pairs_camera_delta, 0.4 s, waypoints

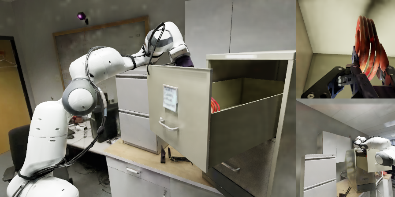R 204 -18 690, 34 92 -22, 85 -20 48, 31. Camera 789, -5 -96 -26

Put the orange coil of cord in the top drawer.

position x=+17 y=+44 z=+7 rotation rx=-0.4 ry=-0.5 rz=+4.5 grip=-30
